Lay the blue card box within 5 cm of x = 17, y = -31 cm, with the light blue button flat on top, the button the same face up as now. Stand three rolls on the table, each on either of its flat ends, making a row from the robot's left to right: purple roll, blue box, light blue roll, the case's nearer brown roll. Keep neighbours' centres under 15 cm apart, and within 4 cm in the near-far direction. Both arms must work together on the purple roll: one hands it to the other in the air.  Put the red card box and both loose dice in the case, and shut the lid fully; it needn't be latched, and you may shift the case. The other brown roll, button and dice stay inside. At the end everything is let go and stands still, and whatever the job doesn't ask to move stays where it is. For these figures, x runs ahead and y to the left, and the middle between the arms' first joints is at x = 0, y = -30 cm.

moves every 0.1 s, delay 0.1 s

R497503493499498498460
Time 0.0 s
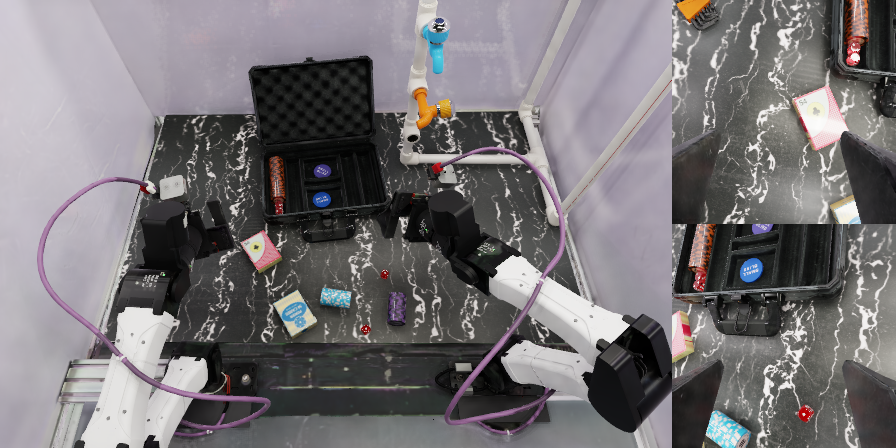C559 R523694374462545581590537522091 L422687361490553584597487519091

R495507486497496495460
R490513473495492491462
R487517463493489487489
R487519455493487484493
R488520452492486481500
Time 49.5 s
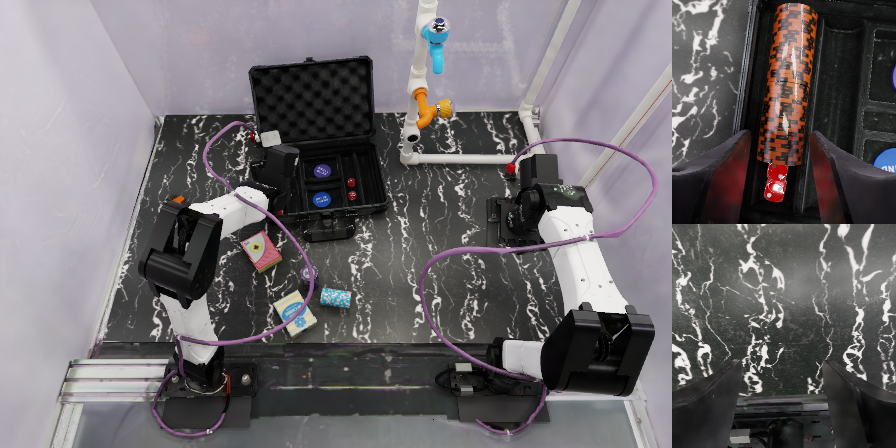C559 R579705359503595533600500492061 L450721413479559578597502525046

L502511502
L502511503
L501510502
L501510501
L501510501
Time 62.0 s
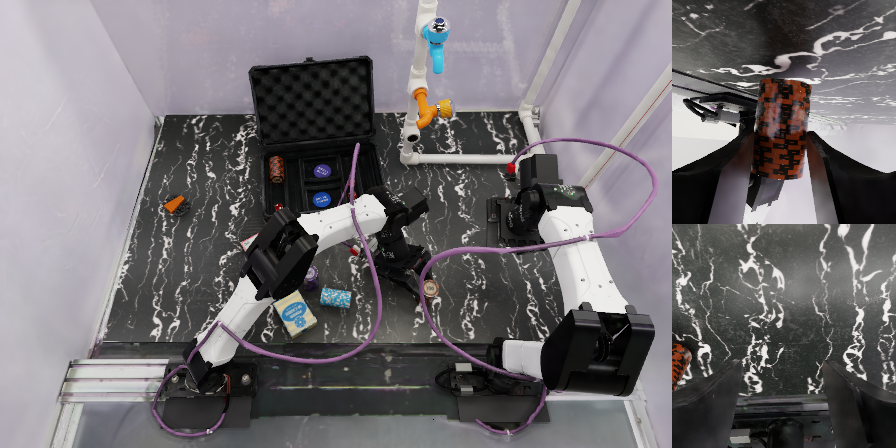C559 R579705359503595533600500492061 L538726342536584459562511577041

L500511500
L500508500
L500505500
L500504500
L500505500
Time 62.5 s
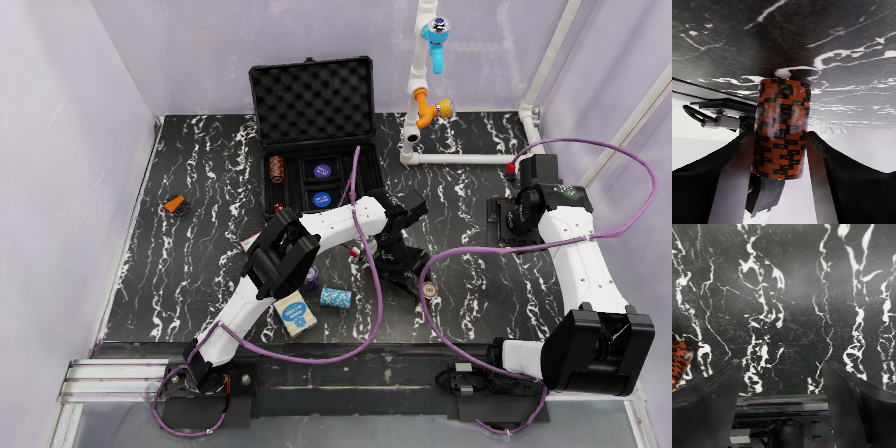C559 R579705359503595533600500492061 L538727342536584459562511577041

L500504500
L500503500
L499503500
L499502500
L498502500
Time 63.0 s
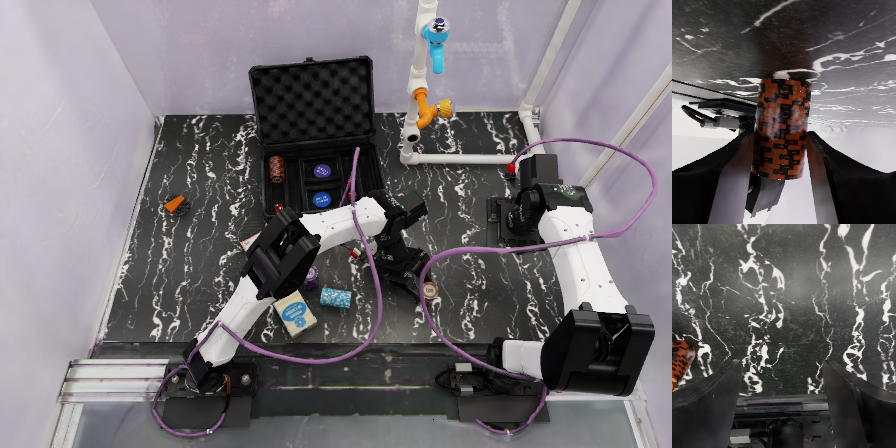C559 R579705359503595533600500492061 L538728342537583458563511577041

L498502500
L498502500
L498502500
L498502500
L498502501
L498502501
L499502501
L499502501
L499502502
L499502502
L499502502
L499502501
L499501502
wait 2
L499501501502500500518
L500501501502500500518
L499501501501500501518
L502495500
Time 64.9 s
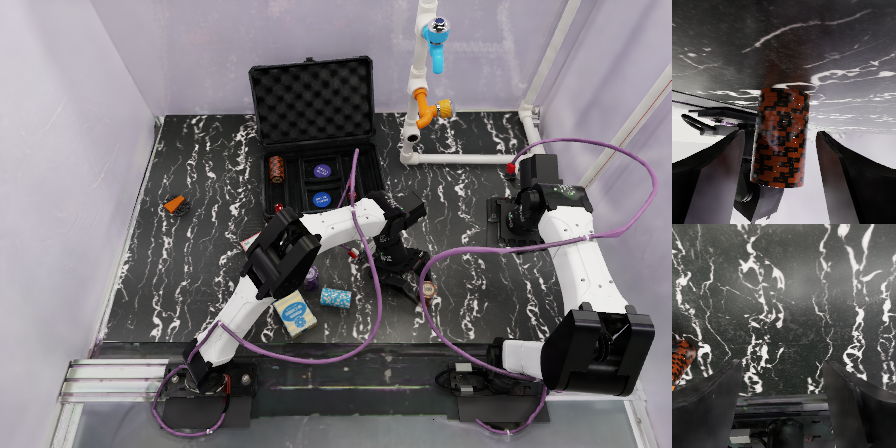C559 R579705359503595533600500492061 L537730343535585461562510578057

L504492499498500497500
L504492498498500497500
L504492498498500497500
L504482498498500497500
L504471498498500497500
R494500499502497501500 L498455498499500498531
R487501497503494502500 L491443497499501500531
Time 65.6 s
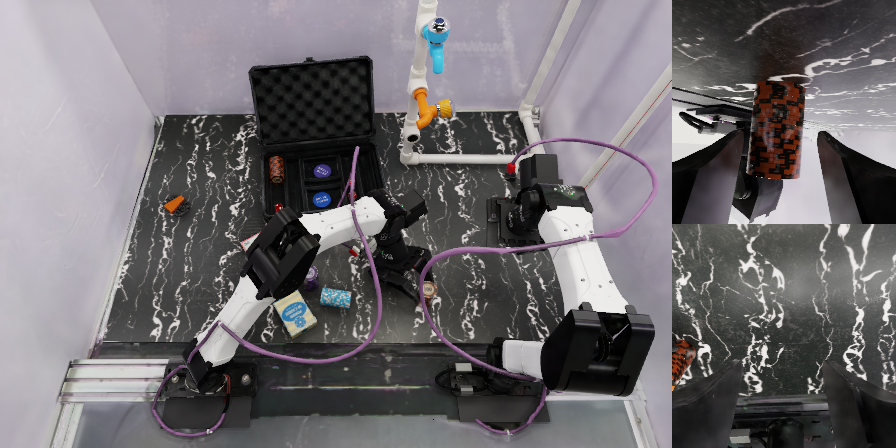C559 R579705359503595533600500492061 L538726344536585462562509578066

R476502495505489504500 L466448496505503505522
R467500495509485506500 L446458497511506509500
R459499496512481508500 L424475498516508514500
R454499497513478509500 L413490501520509518500
R451500498514477510500 L409501502521510520500
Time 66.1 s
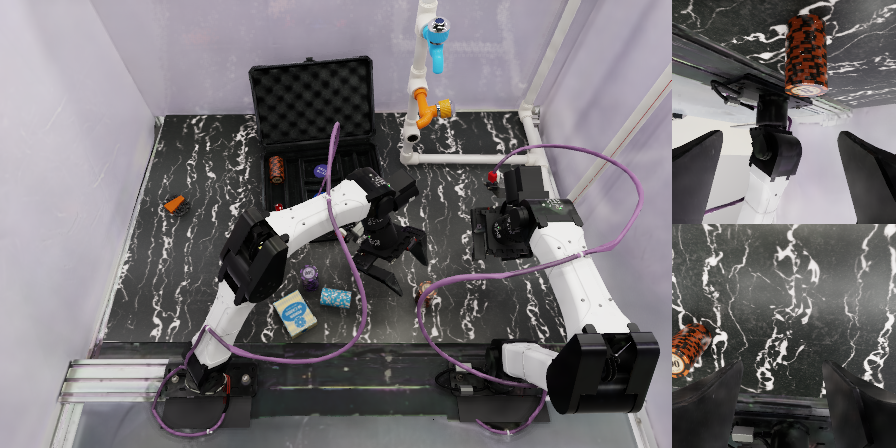C559 R568706355491592537599506510061 L523708343530591471565502576088

R450500499514476511500 L409505503522512521500
R450499500514477511500 L410505505522512520500
R450498501515477511500 L411503506523512520500
R449497501515477511500 L410503507523512520500
R448497501515477512500 L410502507523512521500
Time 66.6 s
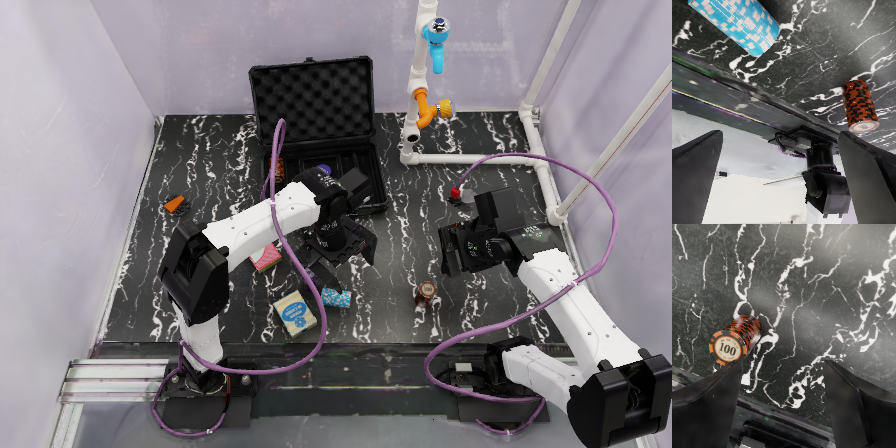C559 R550708351469585542591513539061 L492706343512599493573496569088

R448496501515477512500 L410502508523513522500
R447495501516477513500 L410502508523512522500
R446495501516476513500 L410502508523512523500
R446493501517476513500 L410501509523512523500
R445492502517476514500 L412500512523513523500
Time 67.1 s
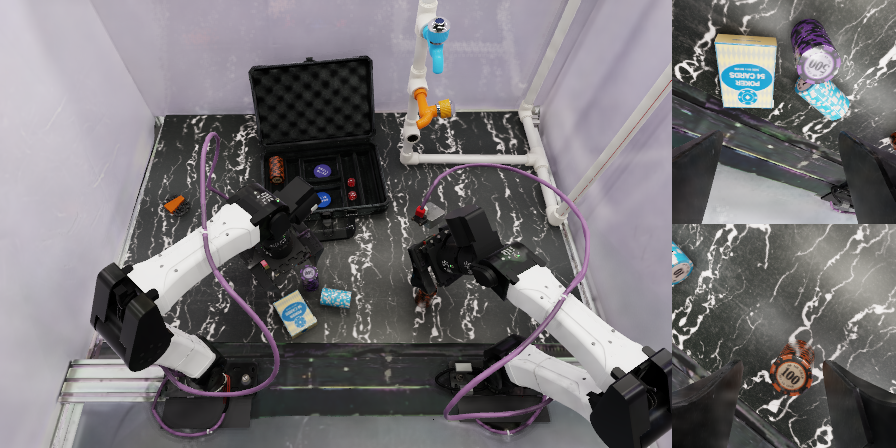C559 R532711347448576539574517565061 L461703343494598519580493559088

R445492501517476514500 L412500513523513523500
R444492501516476514500 L419502514522512522500
R444492500516476514500 L426503514521512522500
R443490500517476515500 L448512514515510519500
R443490499517476515500 L466521514509508515500
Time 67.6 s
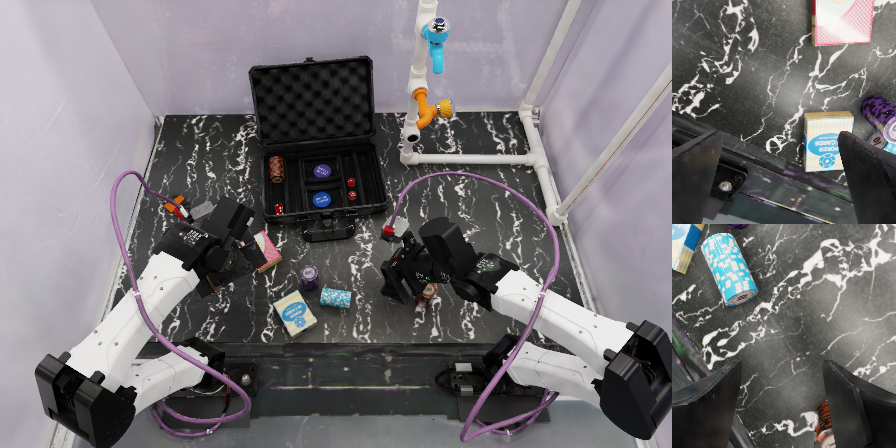C559 R514713344430565530550515585061 L433702343482587545586492550088

R443489498517475515500 L482519513504506511500
R443487497517475516500 L490514513502504509500
R448489497517476516500 L493505512503502507500
R453490497516477516500 L494504511503501506500
R464497499513483513500 L493505509502500506500
